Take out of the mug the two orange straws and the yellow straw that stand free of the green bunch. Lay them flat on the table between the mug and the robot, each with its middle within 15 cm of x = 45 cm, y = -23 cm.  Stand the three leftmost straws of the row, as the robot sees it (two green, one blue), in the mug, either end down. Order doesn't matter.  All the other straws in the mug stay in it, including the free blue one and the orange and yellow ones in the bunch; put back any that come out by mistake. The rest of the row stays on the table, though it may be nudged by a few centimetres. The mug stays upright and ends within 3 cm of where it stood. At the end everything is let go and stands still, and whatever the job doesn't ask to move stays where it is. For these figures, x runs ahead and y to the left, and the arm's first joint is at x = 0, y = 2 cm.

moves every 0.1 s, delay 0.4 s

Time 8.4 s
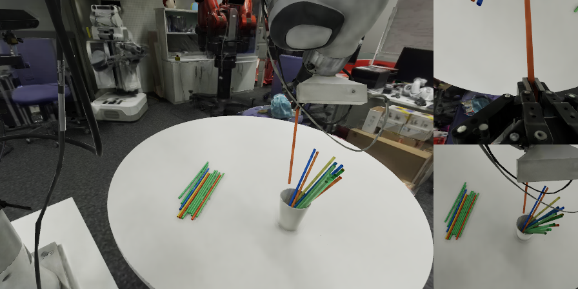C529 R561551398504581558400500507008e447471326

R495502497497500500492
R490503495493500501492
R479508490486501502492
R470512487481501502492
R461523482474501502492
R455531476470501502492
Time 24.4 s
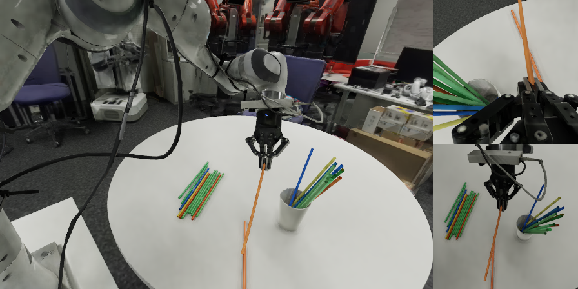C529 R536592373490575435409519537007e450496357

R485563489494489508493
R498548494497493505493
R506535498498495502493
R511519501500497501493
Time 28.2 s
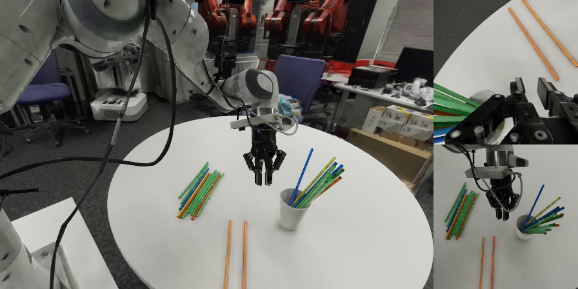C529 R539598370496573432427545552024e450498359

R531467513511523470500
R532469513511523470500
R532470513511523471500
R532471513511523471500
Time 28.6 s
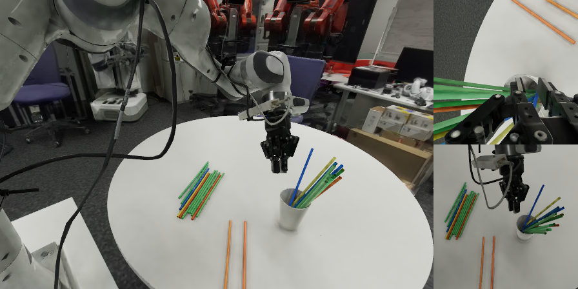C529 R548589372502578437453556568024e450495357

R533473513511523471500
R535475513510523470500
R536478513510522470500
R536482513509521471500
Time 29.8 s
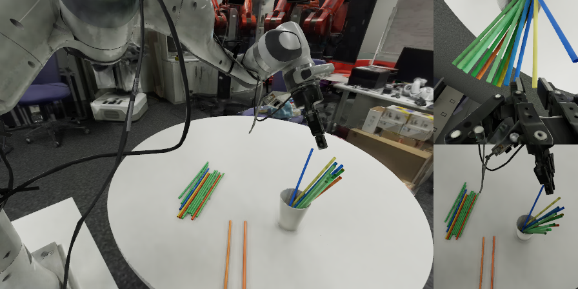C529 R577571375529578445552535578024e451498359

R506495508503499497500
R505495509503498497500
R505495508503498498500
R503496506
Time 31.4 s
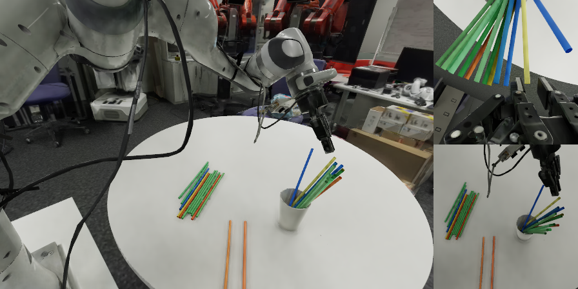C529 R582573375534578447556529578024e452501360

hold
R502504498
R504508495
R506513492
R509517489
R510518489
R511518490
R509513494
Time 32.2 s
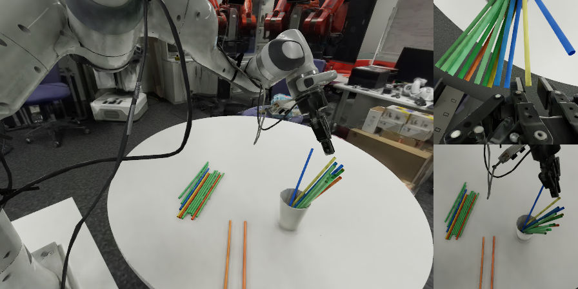C529 R582574374533578447555530578024e452501360

R507509497
R505505500
R504503501
R504503501
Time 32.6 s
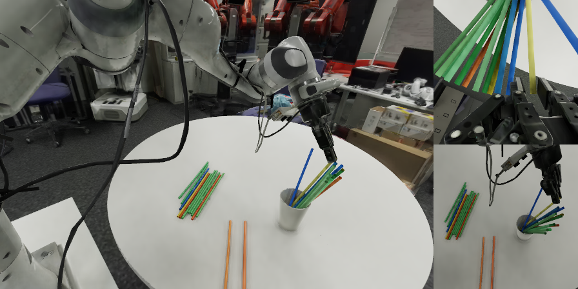C529 R583578371533578447555530578024e453502359

R504503501
R504503501
R504502501
R503501502500500500476
R503500502500500499476
R502499502500500499479
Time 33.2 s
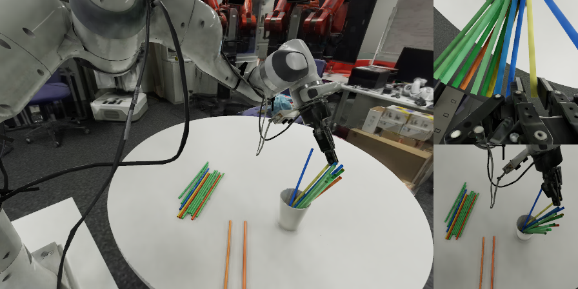C529 R584580370533578447555530578024e454503359

R501499501500500500489
R500499500500501500492
R500499500500501500492
R499500500500501500492
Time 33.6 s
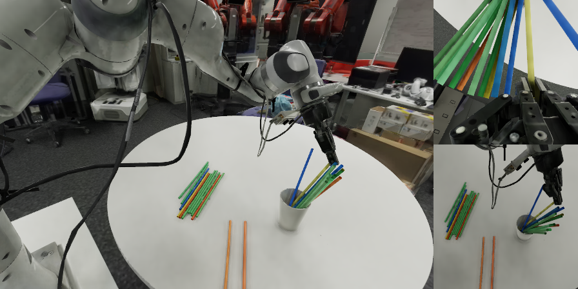C529 R585580370533578447555529578009e454503359

hold
R498500499
R498500499
R498500499
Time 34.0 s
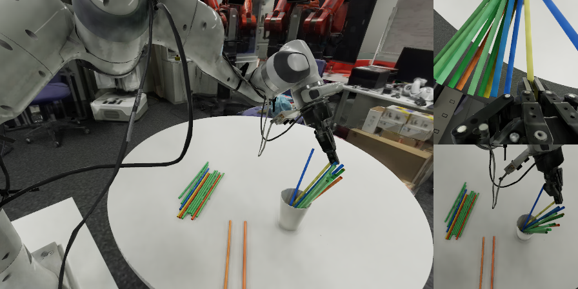C529 R585580371534578447555529578008e455503359

R499494499
R501487500500501499492
R502479500500501497492
R503473499500501497492
R502466498500501496492
R501461498500501495492
R498450498500501493492
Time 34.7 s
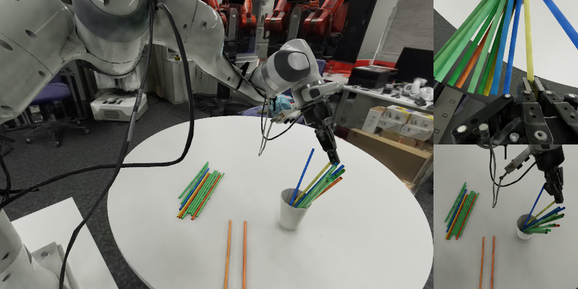C529 R585580371534578447555529578008e455503359

R496442497499501492492
R494438497499501491492
R491438497499501491492
R490451495499501493492
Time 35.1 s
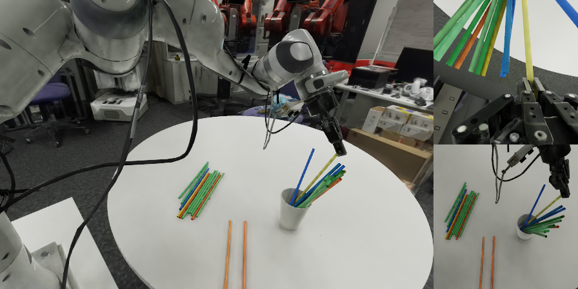C529 R588572371537577448557525578008e455502358

R488463494499501495492
R488480493
R488491492
R489496493
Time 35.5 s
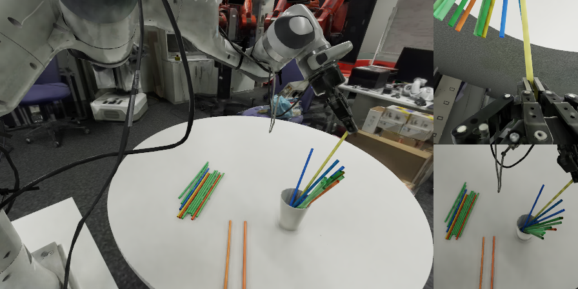C529 R590556372544573448558520579008e452498357

R489497493
R489497494
R490496494
R490497495
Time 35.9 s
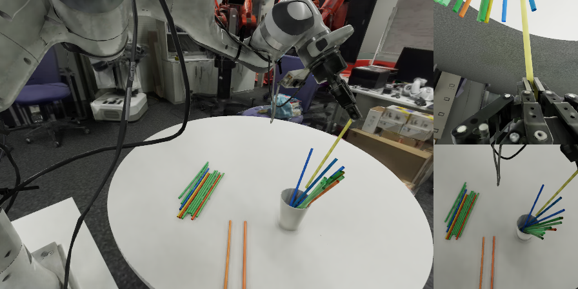C529 R590548373547572449559518579008e450494357

R492499495
R495501496
R499502497
R501502498
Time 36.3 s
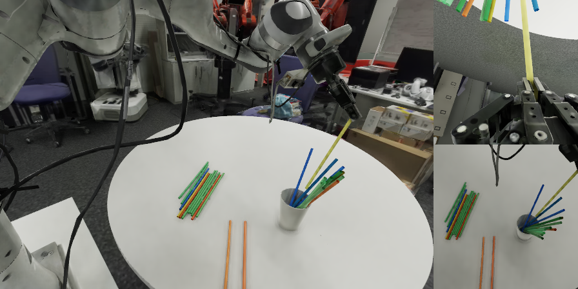C529 R589547372547571447560518578008e449493357

R503501500
R504500502
R504499503
R504499502
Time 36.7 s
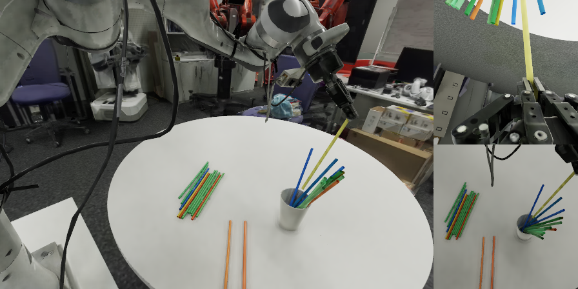C529 R587547371546571447560519578008e447491356

R503500502
R503500501
R502500501
R502500500
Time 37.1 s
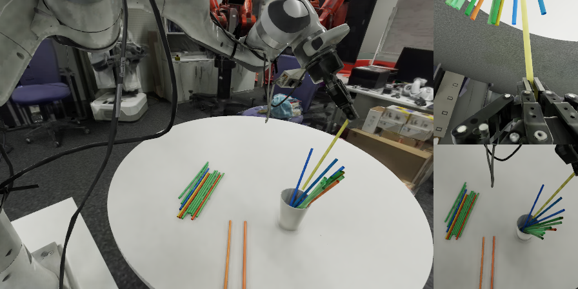C529 R587547370546571447560519578008e447491356

hold
R498502500499497502492
R495503501499495505492
R486507501497488511492
R477511501496483516492
R467514500495477521492
R459516500495473525492
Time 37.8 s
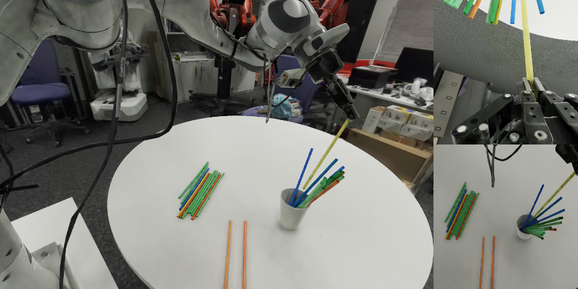C529 R587547371547571447559519578008e447491356

R453519500495471527492
R450521499495470528492
R448524498495470528492
R448526498495470528492
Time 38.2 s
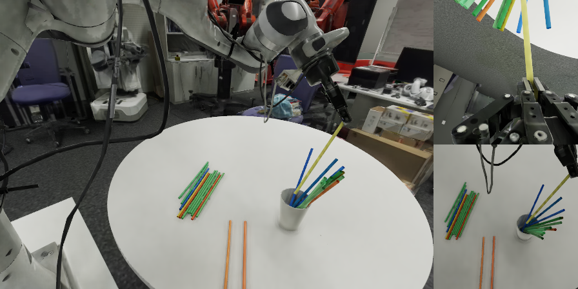C529 R585550371545573449547528583008e446489355

R448528497495470528492
R449530496495470527492
R449532495495470527492
R449534494495470528492
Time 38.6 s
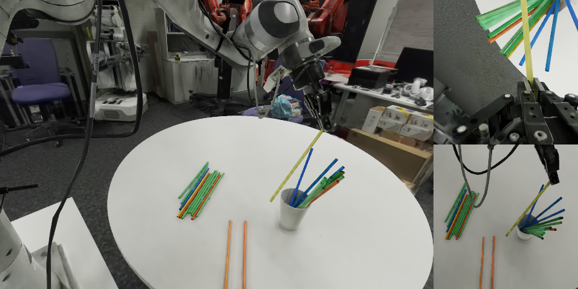C529 R572557372537582456509544589008e441481349

R448537493495471528492
R447540493495472528492
R445545493495472528492
R443548493495473529492
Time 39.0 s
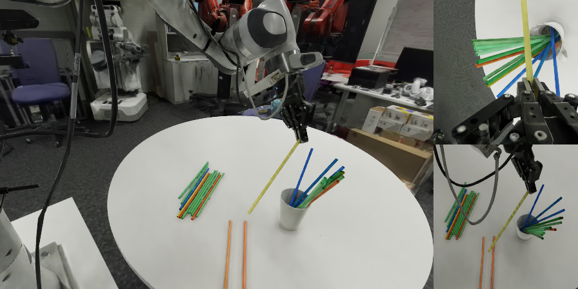C529 R558566373528587459471548583008e438476345

R441553492495473529492
R441556492495473529492
R441562492494474528492
R442568492494474528492
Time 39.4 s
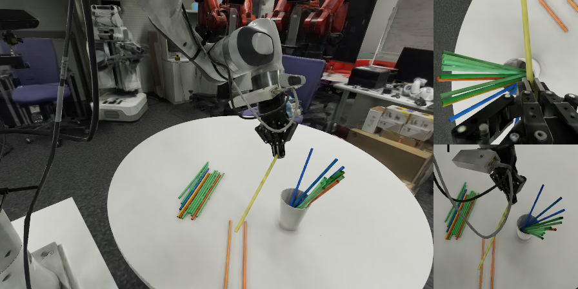C529 R545580373518590459437542565008e437474344

R445575493494476526492
R448580494495477525492
R461578494497483519492
R472573494498488515492
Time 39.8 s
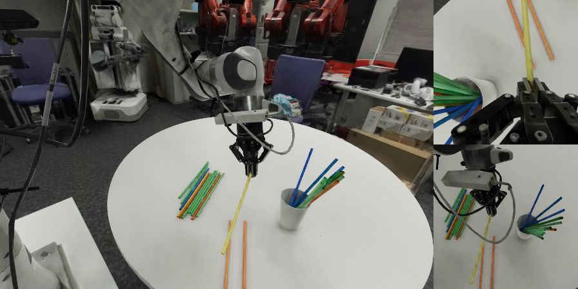C529 R529594373507590457414528543008e437475344

R487557494500493510492
R497543495501497507492
R503525496501500504492
R506512498502502503492
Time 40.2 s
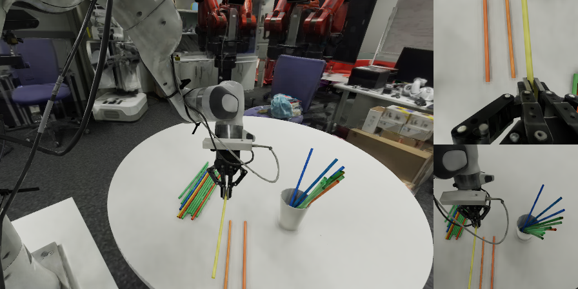C529 R510618372498586450402507516008e440482351

R506505500502502502516
R505503500502502502516
R504504499502502502516
R503504498501502503507
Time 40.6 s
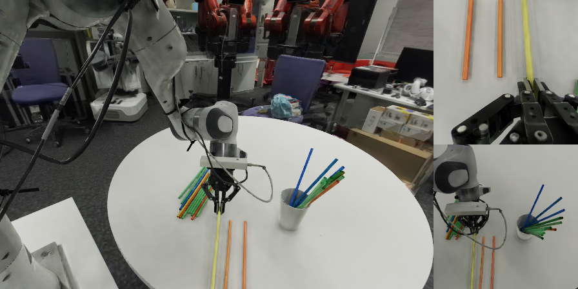C529 R507631371496585448401502510008e443488356

R503504498501502502500
R503504498
R501503499
hold
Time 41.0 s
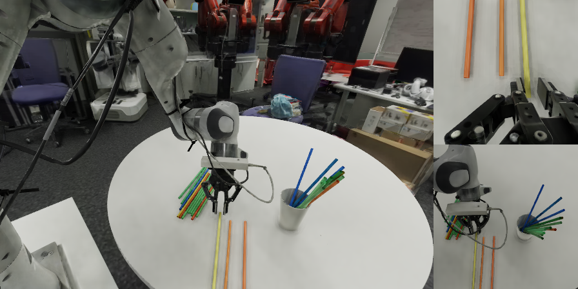C529 R508631371496586449401502511024e444488356

hold
hold
hold
R500498499
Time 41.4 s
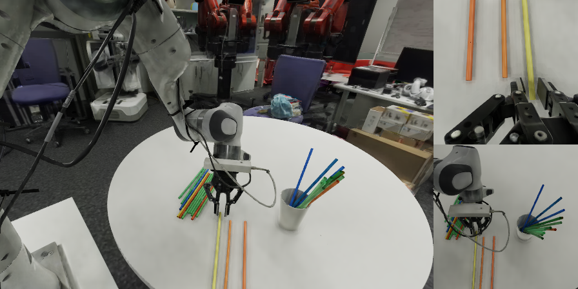C529 R509632371494586450401500512024e445489356

R500498499
R499498499
R499498499
R499498499
R499498499
R499498499
R499498499
R499498499
R499498499
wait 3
R500490502
R501481503
R500471512501501500500
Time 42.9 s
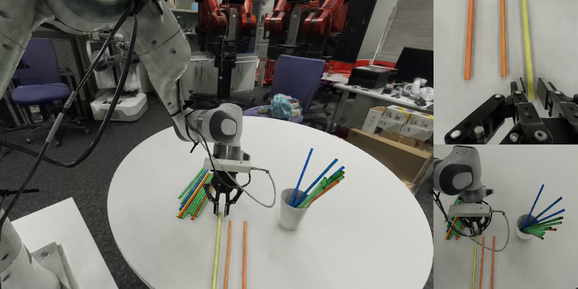C529 R508632371494586450401500512024e445489356

R498464519503501499500
R494471538506503498500
R489481553509505498500
R485491571511508497500
R483498582512509497500
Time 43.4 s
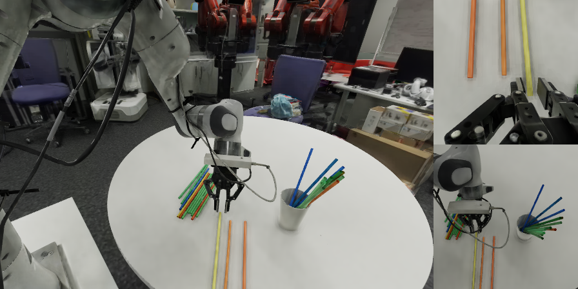C529 R509628373494586450401500513024e444488355

R484501588513510497500
R486504591513510496500
R488507592513510496500
R490510593514510496500
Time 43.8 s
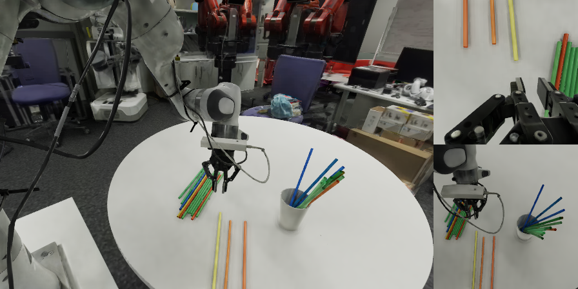C529 R507621386494590457401501516024e441485354

R492512591514510496500
R495513589514510495500
R498519575512509496500
R501525562510507496500
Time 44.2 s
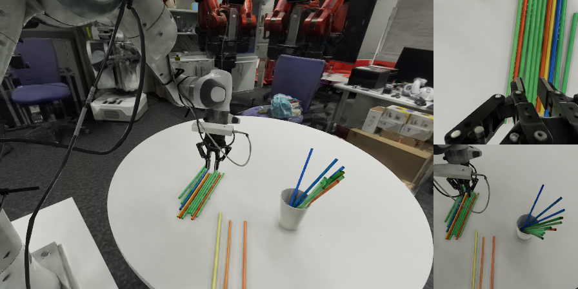C529 R500618413493595471403501525024e439487358

R504532541507505497500
R507536526505504498500
R508530515503503498500
R508522510503502499500
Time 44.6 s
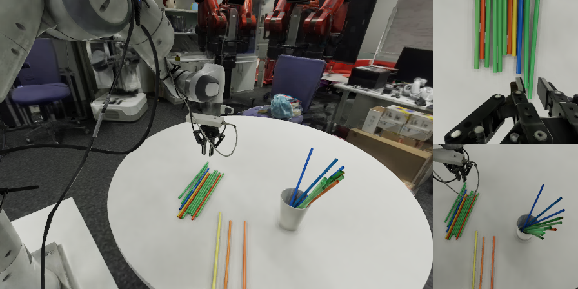C529 R494618440494599485406500534024e438494364

R507514509503502499500
R506510508503502499500
R506509507503502499500
R505509505503502499500
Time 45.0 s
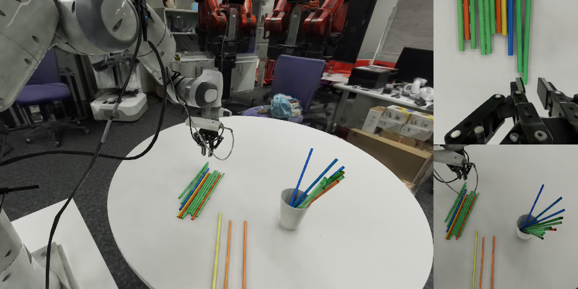C529 R494624446495599487407500536024e439500368

R504510504
R503508502
R501504501
hold
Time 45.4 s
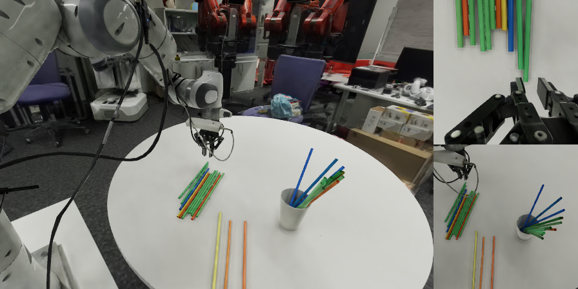C529 R495625447496599488407500536024e439501368

R499498501
R499498501
R499498500
hold
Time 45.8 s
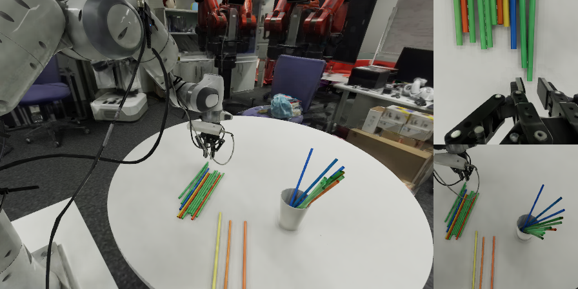C529 R496628448496599490407500538024e440503369

R499499498
R499499498
R499499498
R499499498
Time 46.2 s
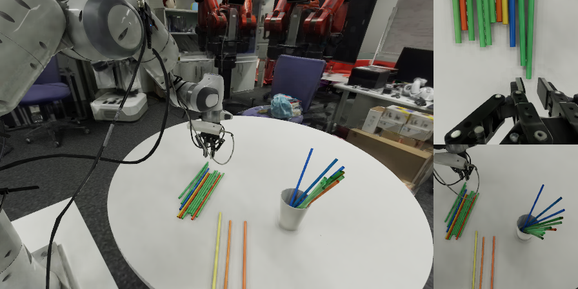C529 R496628449496599491407500538024e441503369

R499499498
R498504498
R496509498499499500500
R496513499
R497516499
R499517499
R500515501
R501513502
R501510503
R502508503
R502507503
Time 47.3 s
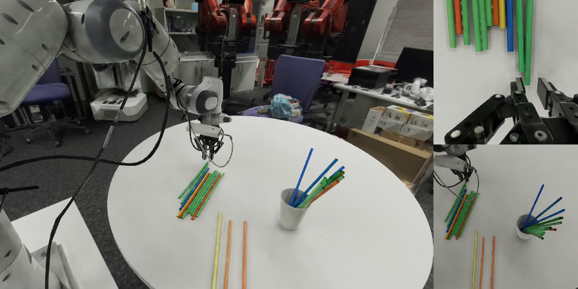C529 R494631448495599489407499538024e441504369

R502506503
R502505504
R502505504
R502504504
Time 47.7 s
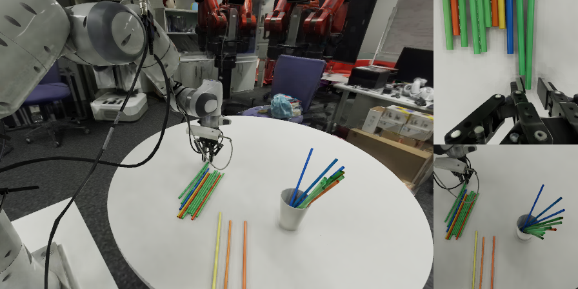C529 R494633447495599489407500537024e441505370

R502504503
R502503503
R502502502500499499476
R501500501500499500476
